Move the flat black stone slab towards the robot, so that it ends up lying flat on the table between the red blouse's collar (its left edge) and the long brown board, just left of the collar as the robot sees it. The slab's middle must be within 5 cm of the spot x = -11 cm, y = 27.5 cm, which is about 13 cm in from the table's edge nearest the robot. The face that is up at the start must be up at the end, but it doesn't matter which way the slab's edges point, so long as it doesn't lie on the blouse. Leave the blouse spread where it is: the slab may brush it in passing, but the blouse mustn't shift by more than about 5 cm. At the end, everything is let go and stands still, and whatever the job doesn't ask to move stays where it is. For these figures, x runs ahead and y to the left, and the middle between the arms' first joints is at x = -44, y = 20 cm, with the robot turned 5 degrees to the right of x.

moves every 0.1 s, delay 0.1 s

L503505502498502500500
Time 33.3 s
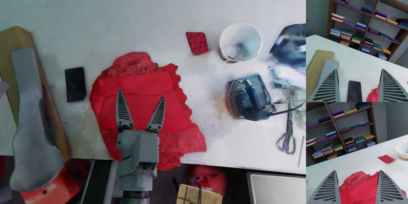C582 R489601271502541591595528485119e488616137 L377599276504539592593465511119e354613137

L506510504496504501500
L506511506496505502500e473495516
L506511506496505502500e463490512
L505512505495505502500
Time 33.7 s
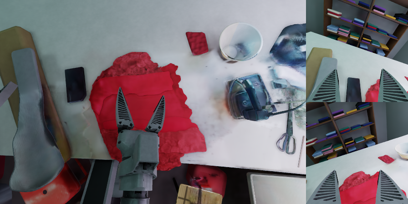C582 R489601271502541591595528485119e488616137 L380603277509544589594467507119e349612141

L505510505496504502500
L504510505496504502500e435461507
L507512505494505502500e414437513
L503517504493505504500e425433520
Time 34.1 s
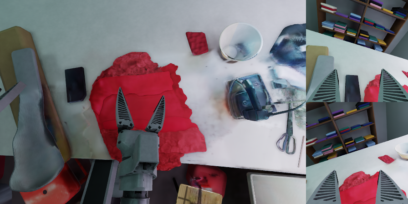C582 R489601271502541591595528485119e488616137 L383606279514548587594467502119e332603145

L502518504494505505500
L503515504495504504500
L506509504496503501500e485479515
L503508505497503502500
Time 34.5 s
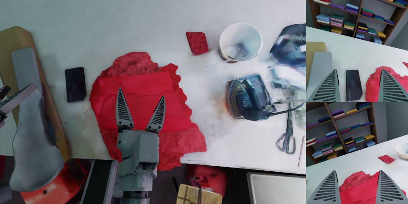C582 R489601271502541591595528485119e488616137 L385612280518555581596472499119e314586153

L504511505496504502500
L506512505495504502500e487476520
L505511506496504502500e485470522
L503510507496504503500
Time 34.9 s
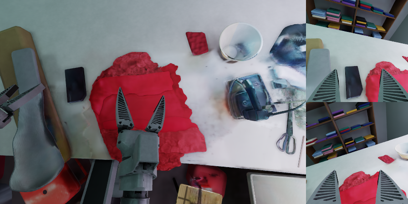C582 R489601271502541591595528485119e488616137 L388617282520561577596474495119e310579160

L503508505497503502500
L502505507498502502500
L505511504496502502500e492471522
L503511506496502503500e491465525
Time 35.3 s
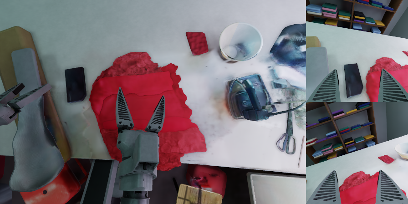C582 R489601271502541591595528485119e488616137 L390622283522566572597476492119e308573167

L499508509497502504500
L502506509496502503500
L501502507e499487516
L501501509499500501500e500488515
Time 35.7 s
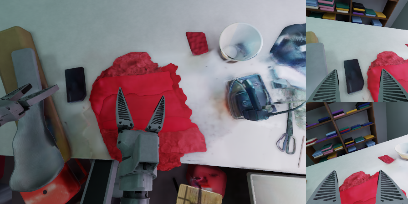C582 R489601271502541591595528485119e488616137 L392628284521571567597480491119e307565176

L501507507497500502500
L502508508496500502500
L504508508496501502500
L501505511497500503500e502477526
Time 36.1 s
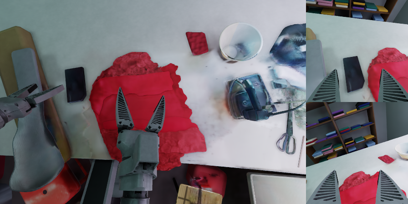C582 R489601271502541591595528485119e488616137 L394634285520577561598482491119e308562185

L498498511e501481517
L496492515501498502500
L501507507497498502500
L500501514498498502500
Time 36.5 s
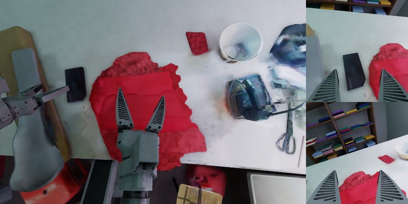C582 R489601271502541591595528485119e488616137 L395639285517580557598485492119e309556192

L499495520499498502500
L501499515498498502500
L501498516498497502500e511473529
L502497517498496502500
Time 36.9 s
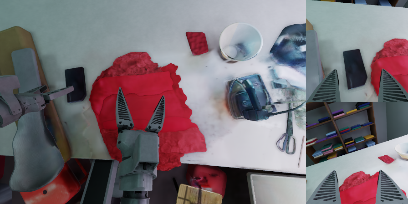C582 R489601271502541591595528485119e488616137 L395647286512586550599489496119e314547204

L504493521500496502500
L504498517499497502500
L503500514498498502500
L502506509497497502500
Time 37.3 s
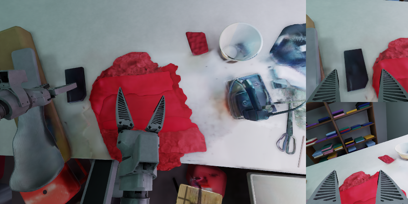C582 R489601271502541591595528485119e488616137 L396648290507588547600492500119e320540214

L502507507496496501500
L503505508497496501500
L502507506497497502500e517489516
L502506506497497501500
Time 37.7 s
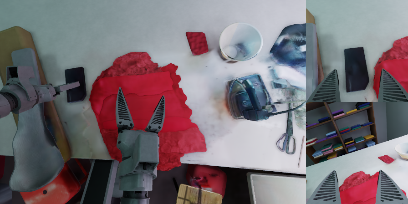C582 R489601271502541591595528485119e488616137 L396653291502591542600495506119e326537220

L503503508498497501500
L503505503498498501500
L502505502498498501500e513488510
L500506502497498500500e514486510
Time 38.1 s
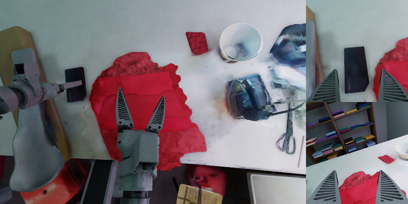C582 R489601271502541591595528485119e488616137 L396657291499593538599497510119e331534224

L503499508499498500500
L501500505
L500504501498498501500
L499506500498498501500e515486508
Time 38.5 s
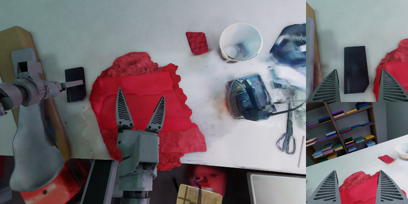C582 R489601271502541591595528485119e488616137 L397657294498593537599497512119e335531227

L500505500498499500500e516483509
L504495508500499500500
L502498506
L500503501499498500500
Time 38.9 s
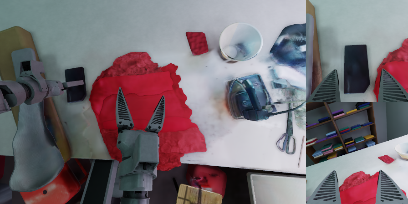C582 R489601271502541591595528485119e488616137 L397658294497594535599498514119e340527229

L499504500e515487506
L500504500499499500500e518483507
L504494509501499500500
L503498506499499500500
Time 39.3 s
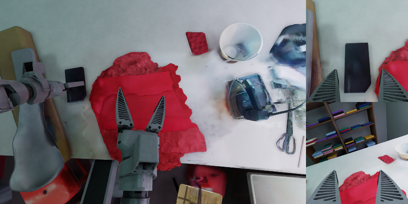C582 R489601271502541591595528485119e488616137 L397660294496594533599499516119e345524231

L501503502
L501503500499499501500e513493504
L502504498498498500500e514492505
L503498504
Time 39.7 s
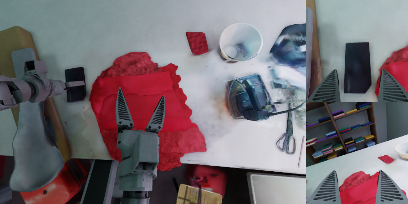C582 R489601271502541591595528485119e488616137 L396662294495595530598500518119e348523232

L501499503
hold
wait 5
L498505503
L496509505
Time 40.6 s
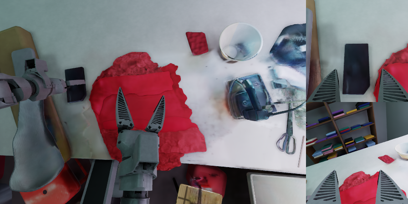C582 R489601271502541591595528485119e488616137 L397662295495595531598499518119e349522232

L496508502
L496507503
L495508506
L494509507501502501500
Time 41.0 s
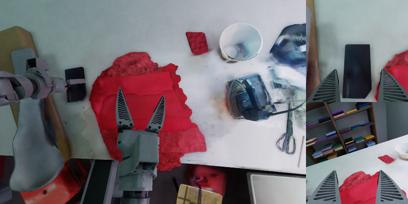C582 R489601271502541591595528485119e488616137 L395664296495595530598499519119e350524233

L496505504e506499502
L498506502e506500502
L501504505
L499507503
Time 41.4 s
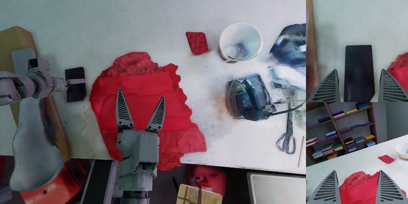C582 R489601271502541591595528485119e488616137 L394667298495595531599500517119e352524234

L499505501
L499505501
L499505502
L499506502
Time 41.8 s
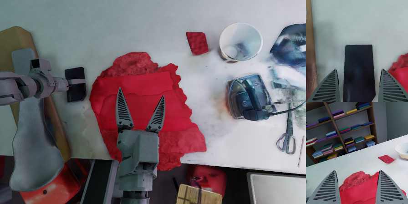C582 R489601271502541591595528485119e488616137 L394669298495595530598500517119e352526234

L499506502
L500505501
L500505501
L499504502
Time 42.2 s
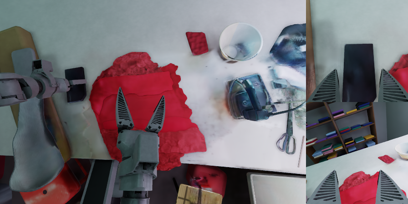C582 R489601271502541591595528485119e488616137 L394671298495595530598500517119e353527234

L499504502
L499504502
L499504502
L499502502
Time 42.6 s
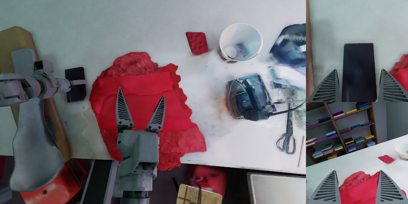C582 R489601271502541591595528485119e488616137 L394673298495595530598500517119e353528235

L499502501
L499503502
L500504501
L500504501
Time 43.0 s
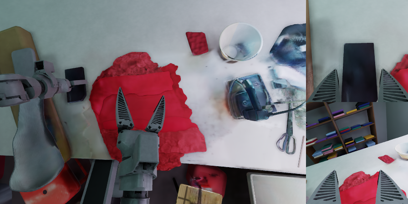C582 R489601271502541591595528485119e488616137 L394674298495595530598500517119e354529235

L499504502
L499504502
L499504501
L499502501
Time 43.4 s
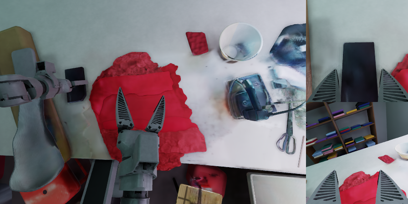C582 R489601271502541591595528485119e488616137 L394675298495595530598500517119e354530235

L499501502
L500500502
L500500502
hold
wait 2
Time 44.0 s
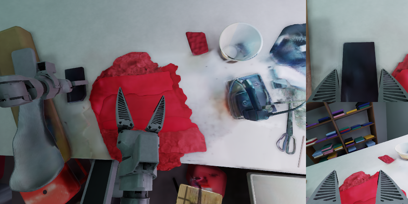C582 R489601271502541591595528485119e488616137 L394675298495595531599500517119e354530235

hold
L500500500500500500460
L500500500500500500460
L500500500500500500460
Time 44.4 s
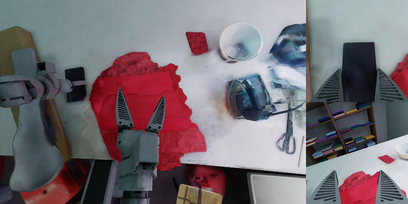C582 R489601271502541591595528485119e488616137 L394676298495595531599500517097e354530235

L500500500500500500460
L500500500500500500460
L500500500500500500460
L500495500
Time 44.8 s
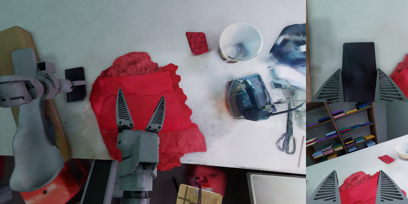C582 R489601271502541591595528485119e488616137 L394675298495595531599500517097e354530235

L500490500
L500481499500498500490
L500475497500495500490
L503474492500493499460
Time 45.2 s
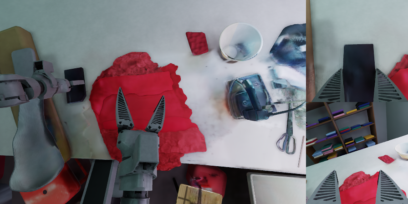C582 R489601271502541591595528485119e488616137 L394670298494595531598500520060e352526234

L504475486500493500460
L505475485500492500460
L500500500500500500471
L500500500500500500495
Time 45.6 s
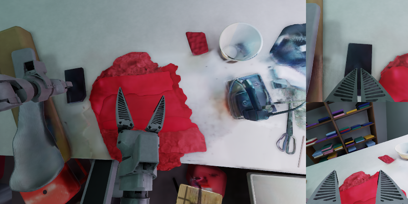C582 R489601271502541591595528485119e488616137 L395663294492595531596500527003e350522233

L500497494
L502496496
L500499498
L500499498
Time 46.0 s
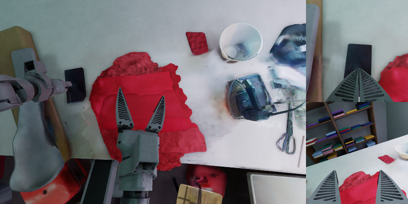C582 R489601271502541591595528485119e488616137 L395663294492595531596500527000e350522233

L499501499499500500540
L499504500499500500540
L498505501499501500540
L499506501499502499540
L498506502500503500540
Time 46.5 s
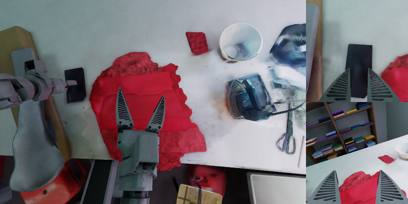C582 R489601271502541591595528485119e488616137 L395664295492595530597500526064e351523233

L497507503500503500540
L498507503499503500540
L497506503499504500525
L498506502499504500509
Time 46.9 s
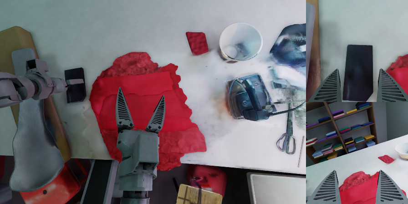C582 R489601271502541591595528485119e488616137 L394666296493595530597500522114e351524233

L498506502
L499506501500502500500
L500507500
L500507499
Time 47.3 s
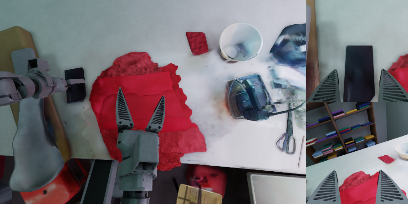C582 R489601271502541591595528485119e488616137 L393668297494595530598500520119e351525234

L500507499
L499507499
L499507499
L500506500
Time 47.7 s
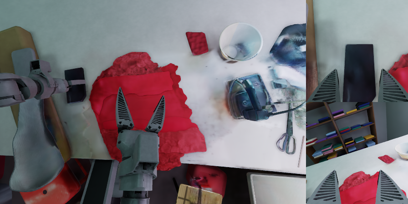C582 R489601271502541591595528485119e488616137 L393670297494595530598500519119e352526234

L500505501
L500505501
L500505500
L500504500
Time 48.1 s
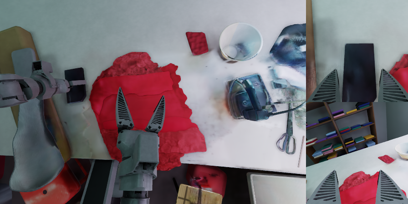C582 R489601271502541591595528485119e488616137 L393672297494595530598500519119e352527234

L499504500
L499503501
L499503501
L500504501
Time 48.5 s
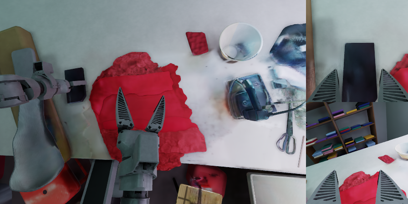C582 R489601271502541591595528485119e488616137 L393673297494595530598500519119e353528234

L500504500
L500504500
L500504500
L500505500
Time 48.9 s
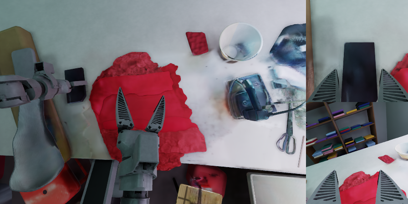C582 R489601271502541591595528485119e488616137 L393674297494595530598500519119e353529235

L499504501
L499503501
hold
hold
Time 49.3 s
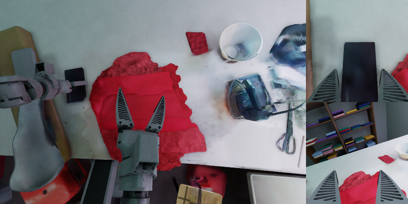C582 R489601271502541591595528485119e488616137 L393675297494595530598500519119e353530235

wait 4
L500500499500501500460
L500500499500501500460
L500499499500500500460
L500500499500500500460
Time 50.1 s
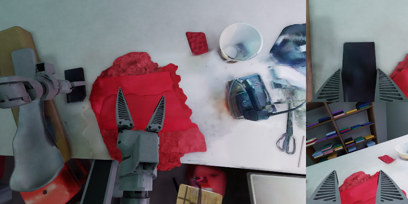C582 R489601271502541591595528485119e488616137 L393675297495595530598500519096e353530235

L500500499500500500460
L500500500500500500460
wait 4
L500495500
L500490500
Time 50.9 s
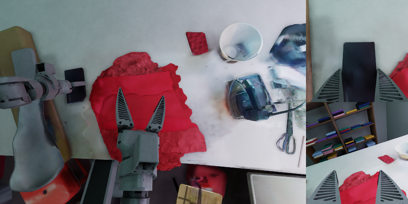C582 R489601271502541591595528485119e488616137 L393675297495595530598500518096e353529235

L500483500500498500490
L501479499500496500490
L504476497501494500490
L505476494501493499490
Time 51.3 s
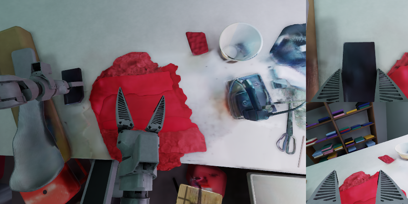C582 R489601271502541591595528485119e488616137 L393670294493595529598501521096e352526234

L506477492501493499490
L505477492501493500490
L504484497501496500490
L502493502
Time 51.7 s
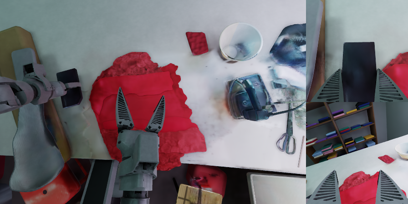C582 R489601271502541591595528485119e488616137 L394662290490595529596501530096e350522232

L501497503
L501497503
L501497503
L501497502
L500498502
hold
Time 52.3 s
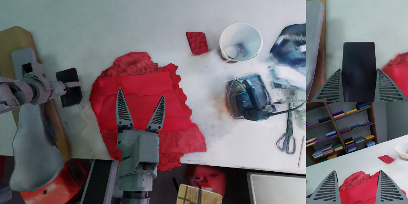C582 R489601271502541591595528485119e488616137 L394661291490595529595500530096e349521232

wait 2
L502500499e500500500
L508502493501499499490e502501501
L515507484e506503503
L521511473500499499490e510505505
